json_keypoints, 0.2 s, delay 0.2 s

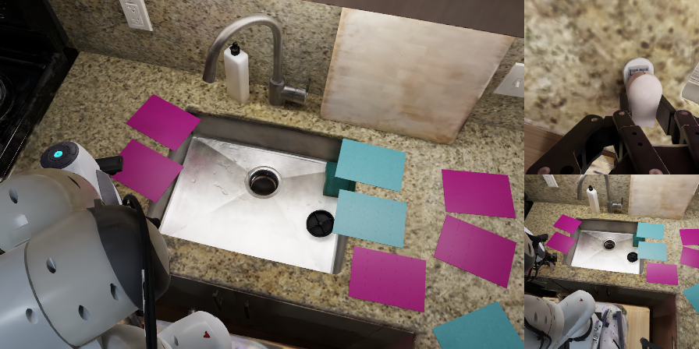R 325 233 26, 0 0 -100, 28 -96 0, 26. Camera -3 -165 1023, 46 5 -89, 12 -99 0
{"arm": {"points": [325.9, 233.8, 146.2, 318.8, 255.6, 26.1, 331.9, 211.2, 26.2]}}

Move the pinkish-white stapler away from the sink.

{"arm": {"points": [325.6, 233.4, 200.0, 322.4, 243.0, 80.0, 328.2, 223.4, 80.0]}}
